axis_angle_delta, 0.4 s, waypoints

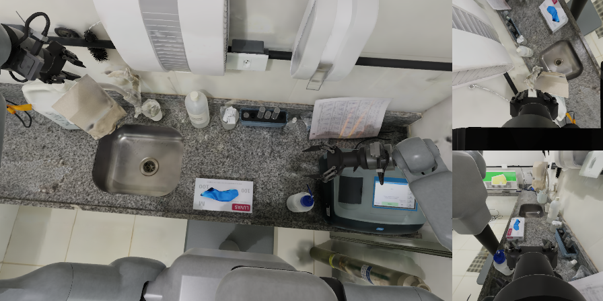R 381 -217 236, -2 78 -62, 100 3 1, 86. L 513 441 496, 39 -3 -92, -81 47 -36, 29. Camera 171 31 1082, 26 2 -96, 9 -100 0

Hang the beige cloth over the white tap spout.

right position: 0.0 0.0 0.0; gripper: 8.7
left position: -9.2 3.4 1.5; rotation: -0.57 -0.82 -0.03 12.0; gripper: 3.7
